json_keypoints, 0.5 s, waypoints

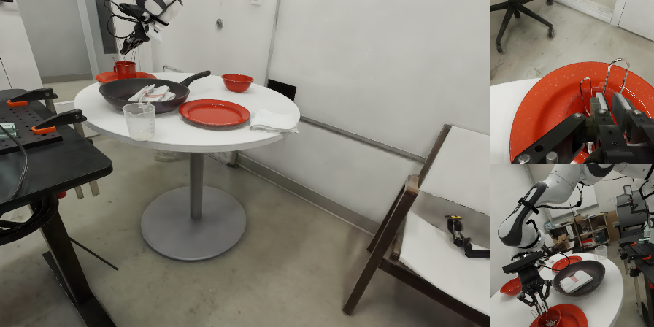R 588 390 133, -40 63 -67, 84 54 0, 13. Camera 15 -763 336, 69 50 -52, 64 -76 11
{"arm": {"points": [636.5, 314.5, 213.2, 574.5, 380.8, 133.0, 602.4, 398.5, 132.9]}}

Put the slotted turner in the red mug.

{"arm": {"points": [636.4, 313.8, 213.4, 561.8, 372.3, 133.5, 614.4, 405.6, 133.0]}}
